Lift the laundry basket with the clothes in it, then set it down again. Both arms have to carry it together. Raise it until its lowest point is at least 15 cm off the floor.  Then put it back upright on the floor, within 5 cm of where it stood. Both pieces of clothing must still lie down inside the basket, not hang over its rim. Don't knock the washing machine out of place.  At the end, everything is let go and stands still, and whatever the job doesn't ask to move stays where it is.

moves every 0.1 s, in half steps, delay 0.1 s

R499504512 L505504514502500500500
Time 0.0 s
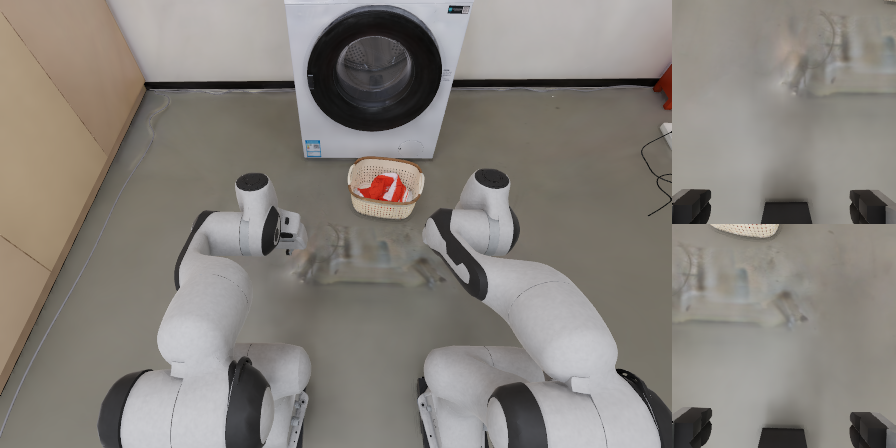C556 R577723379500600502600500498078e576639263 L452728379498600497600502496079e452638266

R500510524502502500500 L512510527504502500500
R498518550506502500500 L524518552508502499500
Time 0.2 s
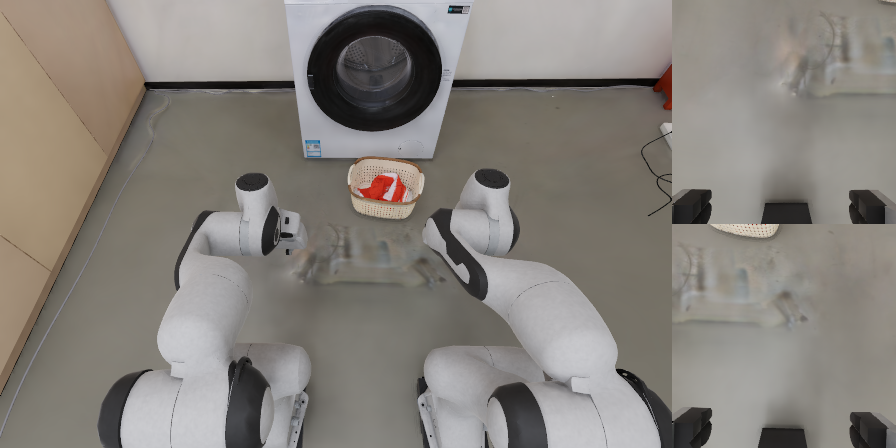C556 R577723379500600502600500498078e576639263 L452728380498600498600502496078e452638267

R498528570508504499500 L536528573510504499500
R497528564506504500500 L535528565506504498500
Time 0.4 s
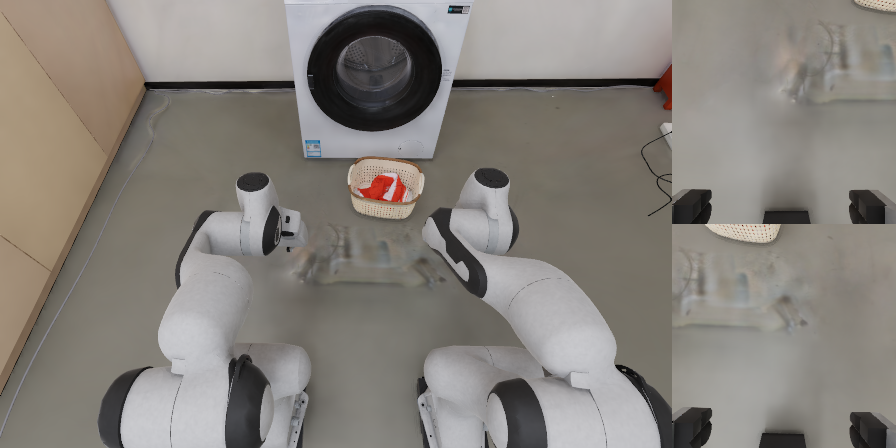C556 R577723382500600505600500498078e576638265 L452728383498600502600502495078e452637268

R496532571504506500500 L540532573506502498500
R496532579504506498500 L543534583508502495500
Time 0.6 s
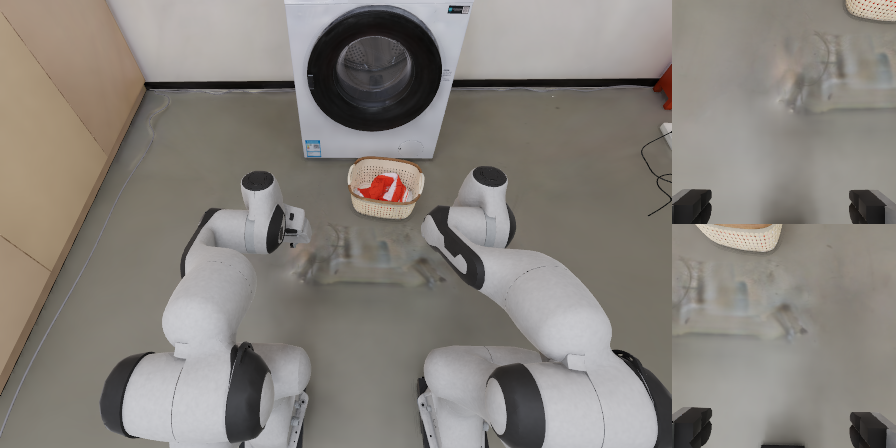C556 R577725386500600507600500498078e577636269 L454730387498600505600503493078e452636273

R495532587506506498500 L548534590510500495500
R496532593506508498500 L552536594508500495500
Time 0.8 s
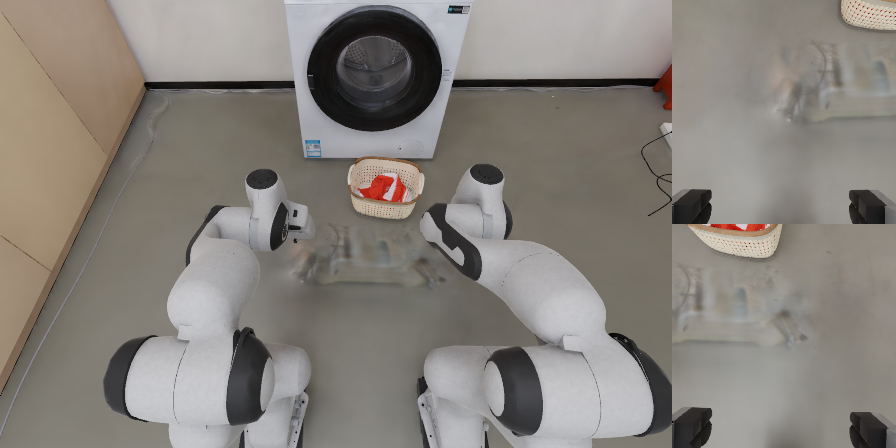C556 R577727391500600508600500497078e577635275 L457731393498600509600502492078e452634278

R496534595508508497500 L552536598508500495500
R498534595508508497500 L552536598510502495500
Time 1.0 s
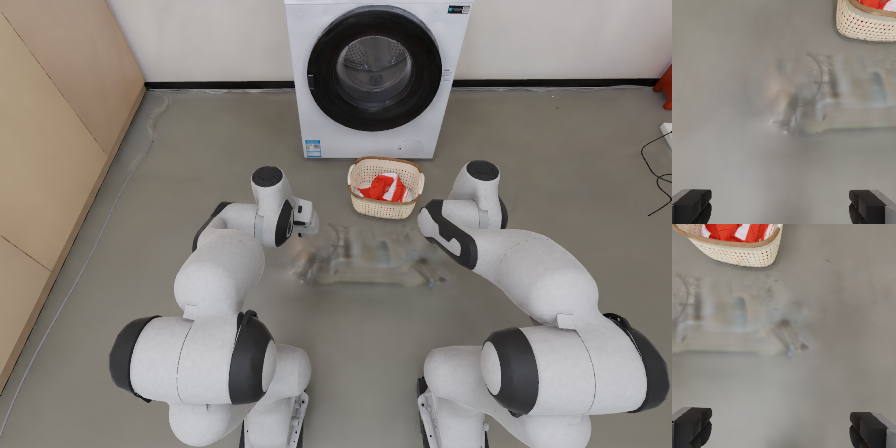C556 R576728397501599511600500496078e576633281 L459733399499599512600502491078e452633284

R500534594508506497500 L552536600510502495500
R502534594508506497500 L552538600510502495500
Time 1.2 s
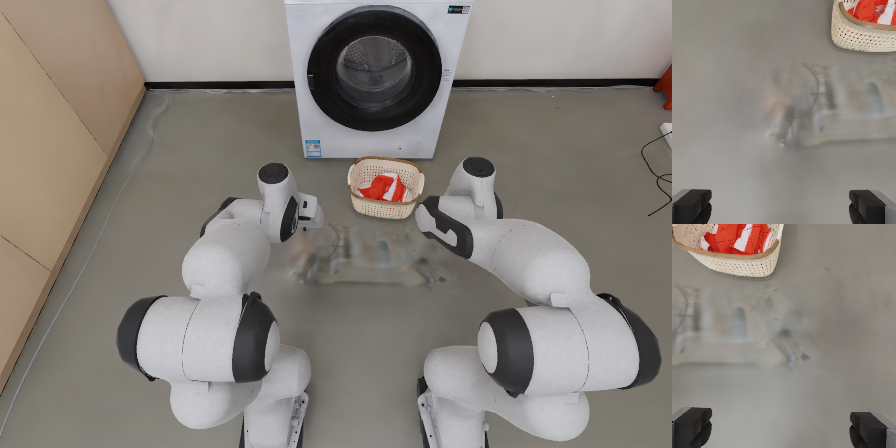C556 R576730403501599513600500494078e576632288 L462734405499599516599502490078e453632291

R502532594508506497500 L552536598510500495500
R502532596508508497500 L552538598510500495500
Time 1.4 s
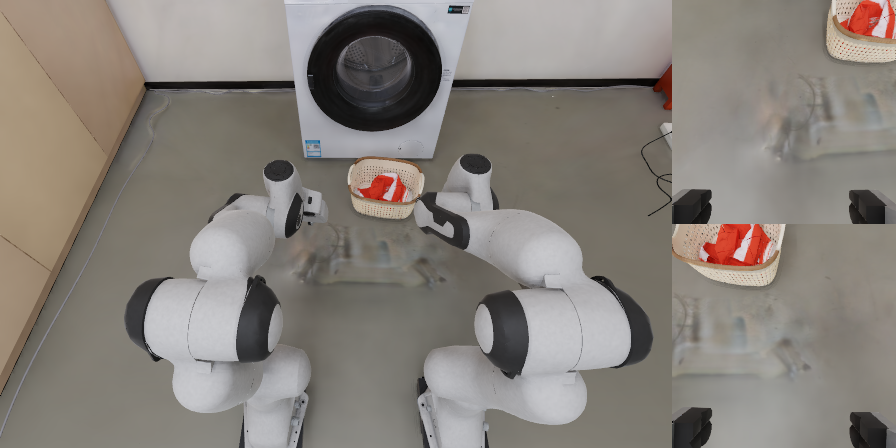C556 R575732409501599515600500493078e576632294 L466736412500598519599502489078e453632298

R502534596508508495500 L552538600510500495500
R502534596508508495500 L550536598512502497500
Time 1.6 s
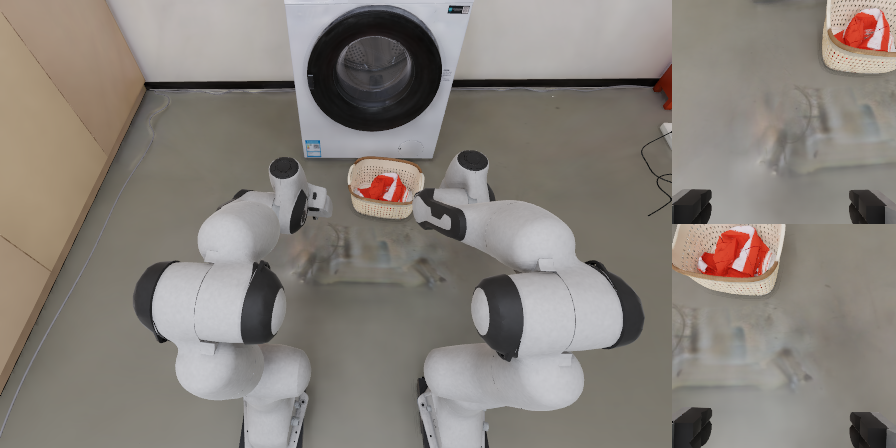C556 R575733415501598518600500492078e576632300 L469737418501597523599501488078e454632305

R500534596508506495500 L550538600512502497500
R500534598508506497500 L549538602512502499500
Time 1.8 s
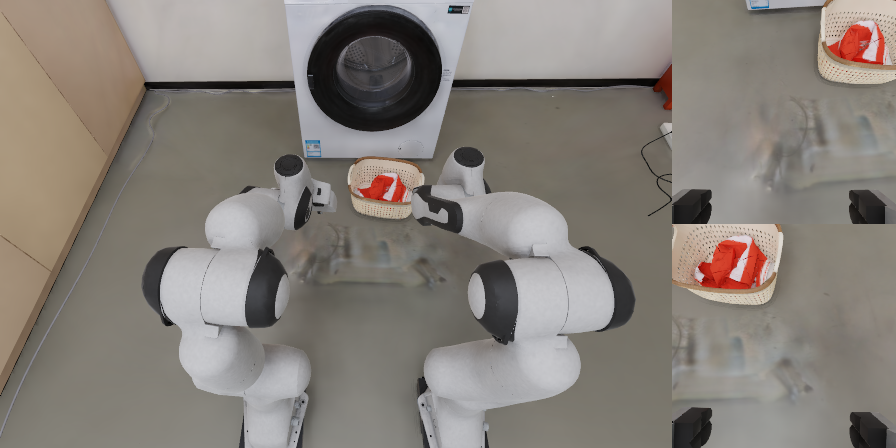C556 R575735421502598519600500490078e576632307 L472739425503597526599501487078e455633311

R500534596508506497500 L548538600512502499500
R502534596510506497500 L549538602512502499500
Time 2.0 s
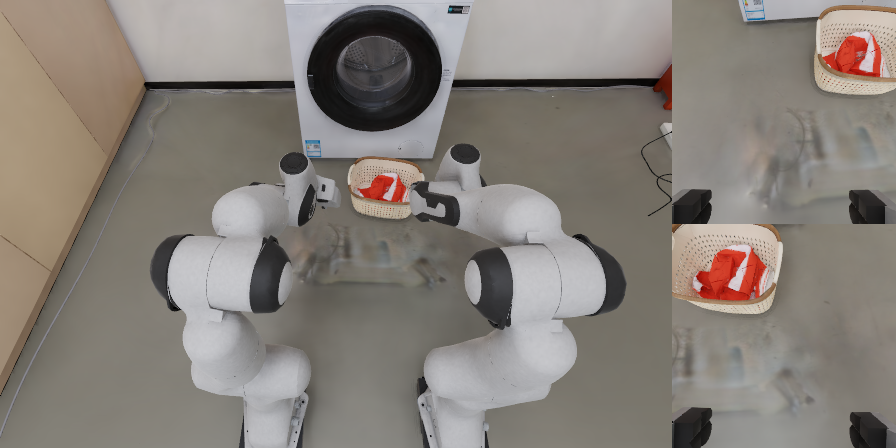C556 R575737427503598521599499489078e577633313 L475740431503595529599501486078e455634317

R502536598510506497500 L549540602512504497500
R500536596510506497500 L549540602512504497500
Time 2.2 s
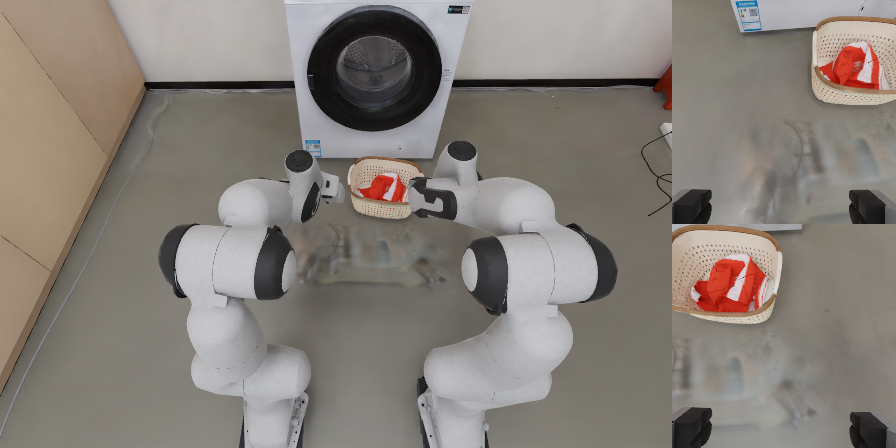C556 R575738433503597524599499488078e577635318 L478742437504594533599501485078e456636323

R500536596510506497500 L549540602514502499500
R500538598510506499500 L549542604514502499500
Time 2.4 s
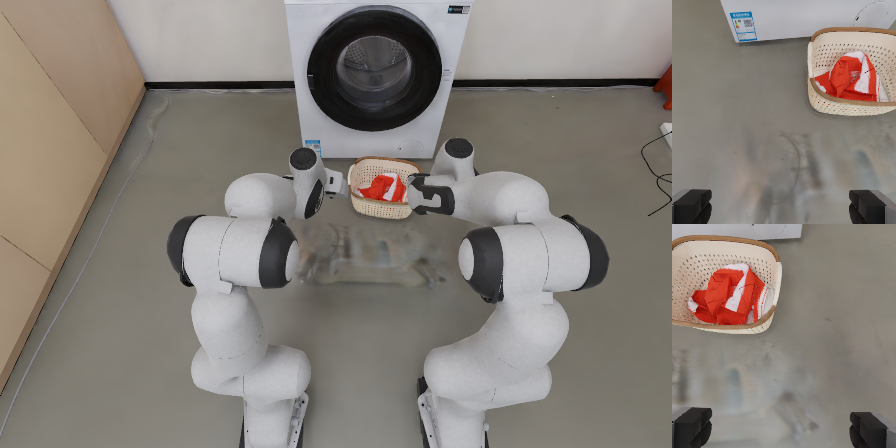C556 R575740439504597526599499487078e577637324 L481743444505593536599501484078e457638329

R500538596510506499500 L547542603512502499500
R500540596508506499500 L545544603512502499500
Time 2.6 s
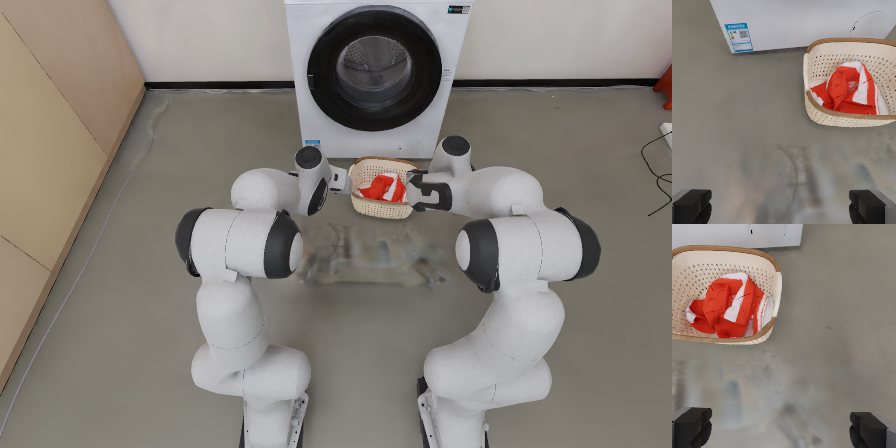C556 R575742445505596528599499486078e577639329 L485745450506592539599501483078e458641335

R500540596508506497500 L543544605512502499500
R500540596508506497500 L541544605510502499500
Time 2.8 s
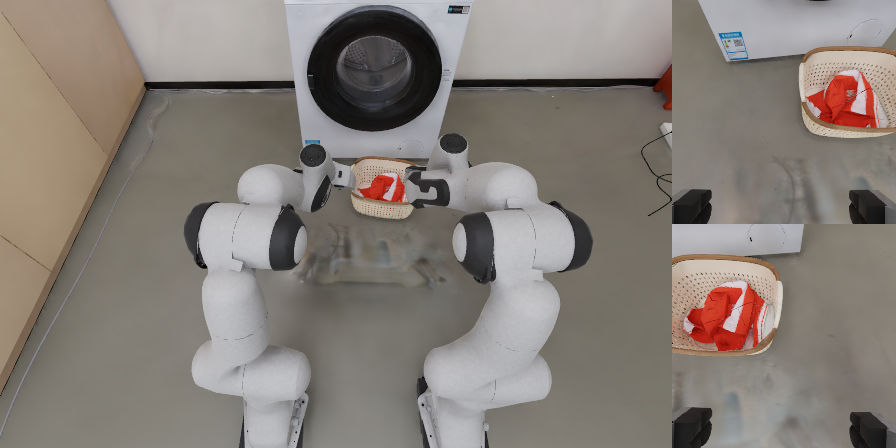C556 R575744451505595529599500485078e577641334 L488747457507591542598501482078e459644340

R500542596508504497500 L541546605510500499500
R498546596508504497500 L541548607508500499500
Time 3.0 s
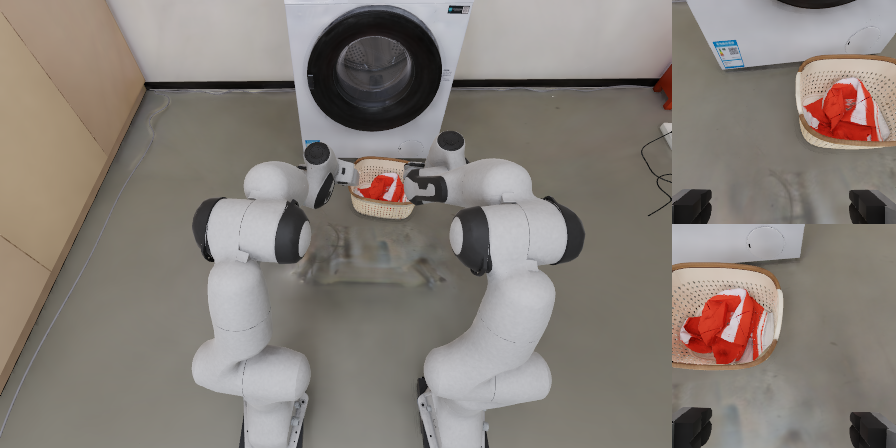C556 R574746457505595531599500484078e577644339 L490749463508590544598501481078e460648346

R500546594506504498500 L541550605508500499500
R500550594506504498500 L541554605506500500500
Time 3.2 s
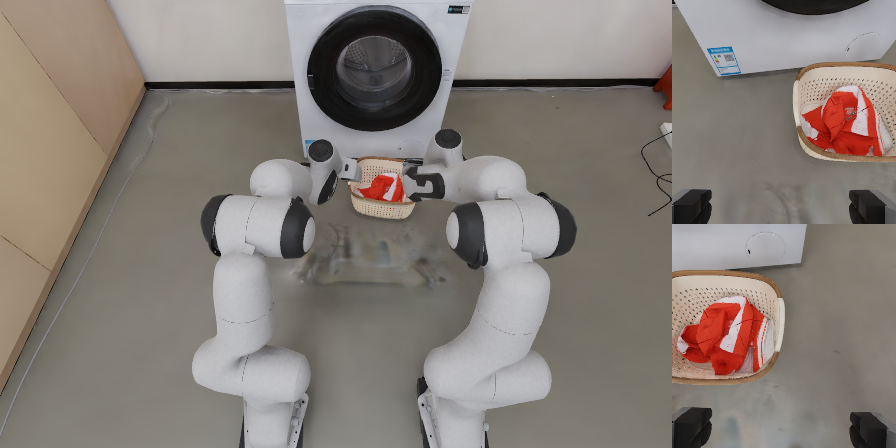C556 R574749463505595532599500484078e577647344 L493751469508589545598500481078e462652351

R500554594504504498500 L541558605
R501550580 L534552592
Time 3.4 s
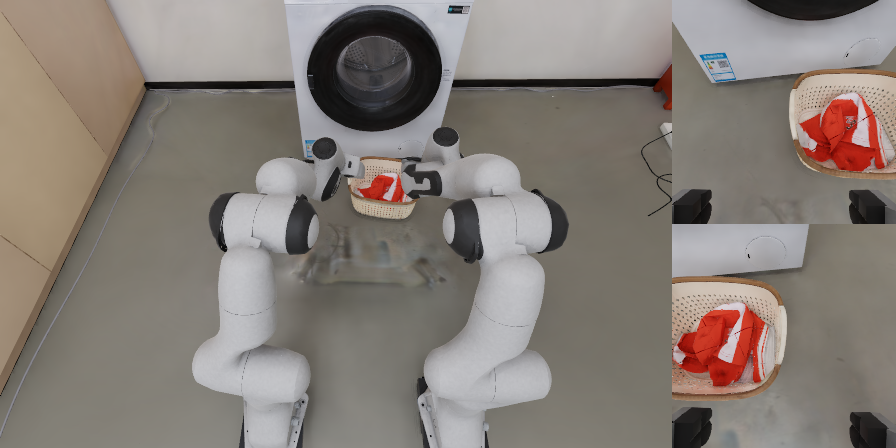C556 R574751469506594533599500483078e577651349 L496754475509588546598500480078e463656355

R502550572 L531554584
R503548562 L526552574
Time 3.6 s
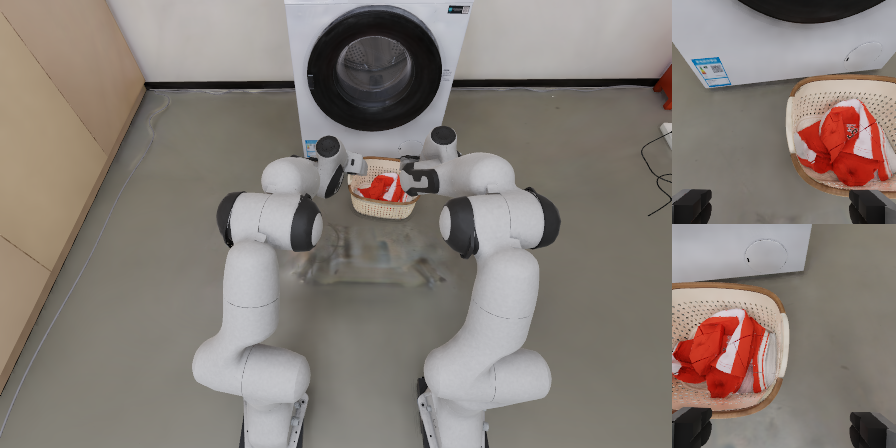C556 R574755474506594533599500483078e577655353 L498757481510588547598500480078e465661360

R502542554 L522546566
R502540546 L519544557
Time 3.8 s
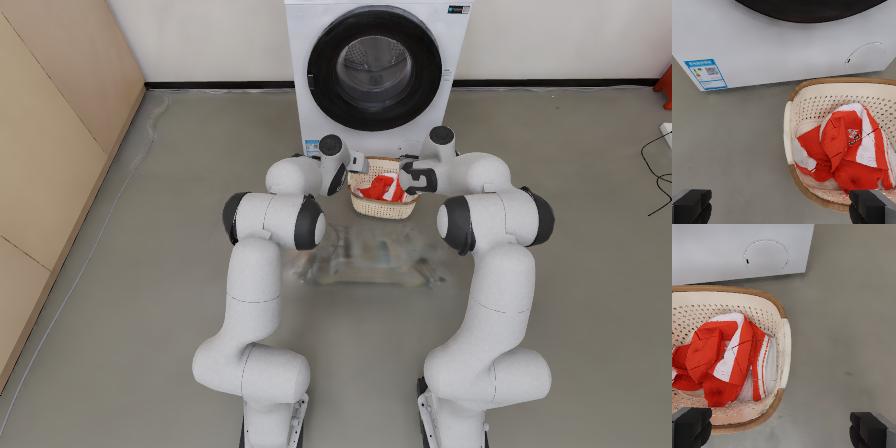C556 R574758477505594534598500483078e577658357 L500759485510588547598500480078e466666363

R503536538 L514540549
R502532530 L511538541
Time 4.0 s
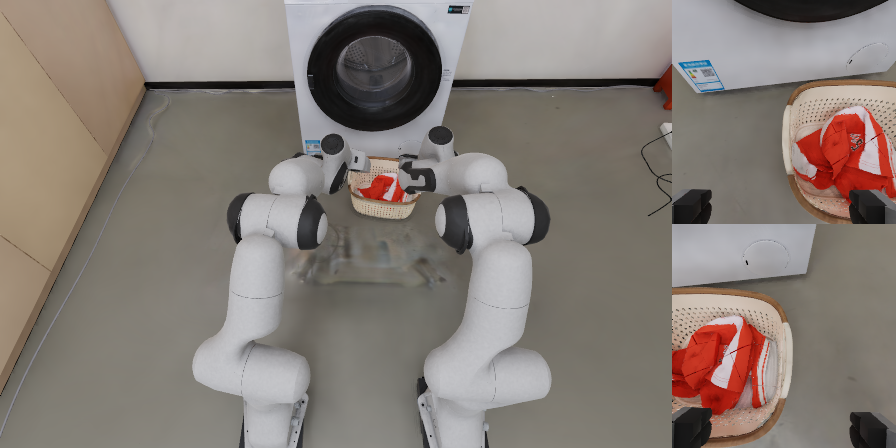C556 R574760480505594534598501483078e577661359 L501762488510588547598500480078e466669365

R502526526 L509534535
R504524520 L508532529
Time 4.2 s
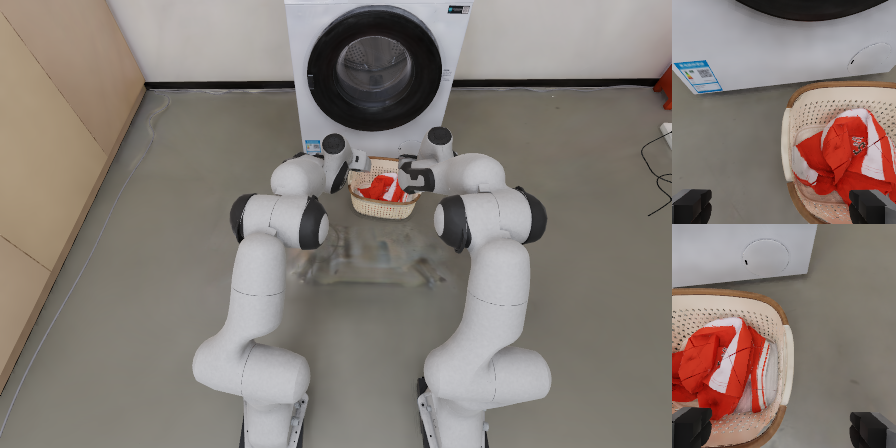C556 R574762482505594534598501483078e577663361 L502763490510588547598500480078e467672367

R503522518 L506530526
R503522516 L506528524
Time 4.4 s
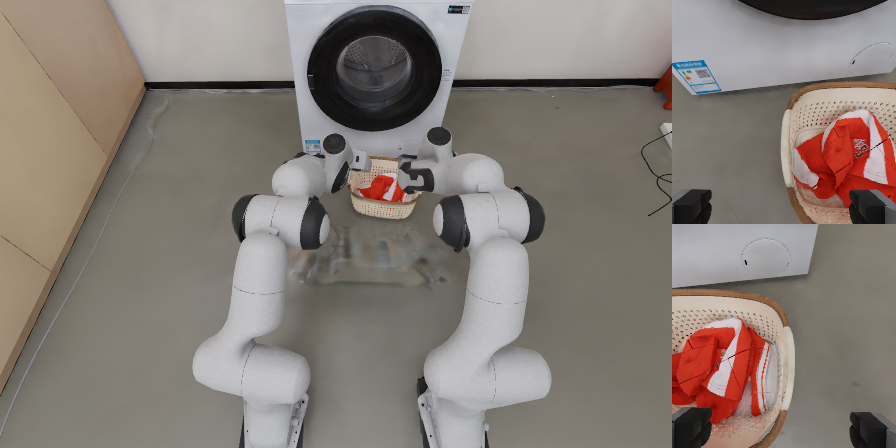C556 R574763483505594534598501483078e577665362 L502765492510588547598500480078e467674368

R503522514 L506526522
R503520512 L504526520
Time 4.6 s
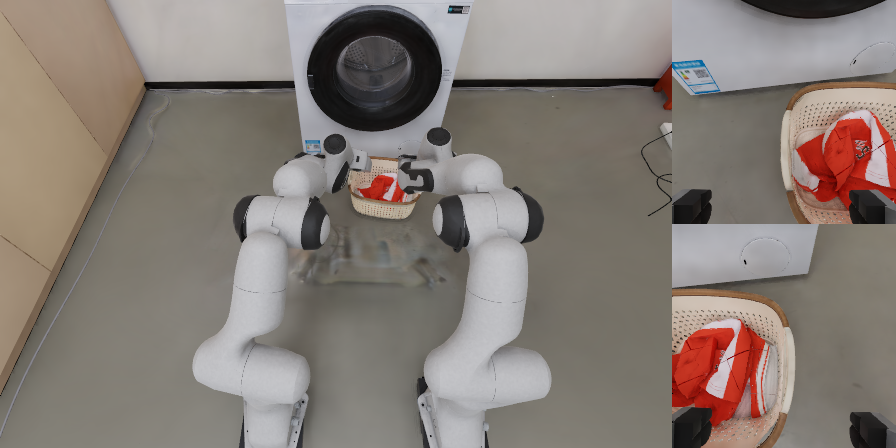C556 R574764484505594534598501482078e577665363 L502766493510587547598499480078e467675369

R503516510 L503522516
R503512508 L503520512
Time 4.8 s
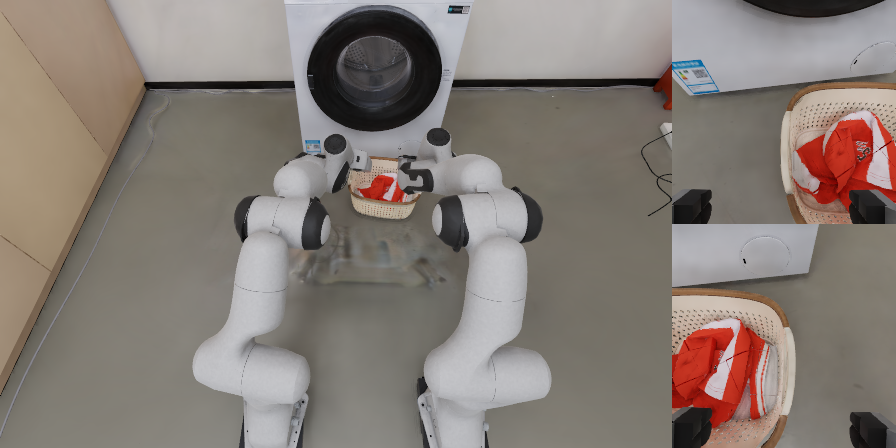C556 R574765484505594534598501482078e577666363 L503767494510587547598499480078e467676369

R502510506 L503516510
R502508506 L503514508
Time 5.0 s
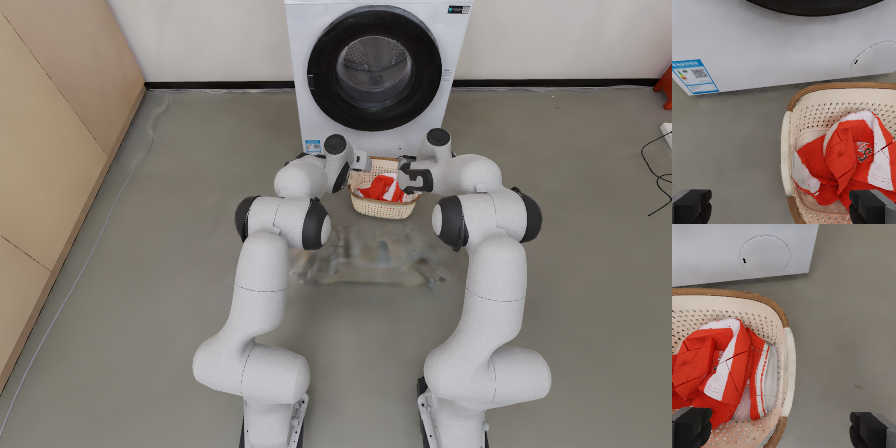C556 R574765484506594534598500482078e577667363 L503767494510587547598499480078e468677369

R502508504 L501514508
R500506502 L501514508
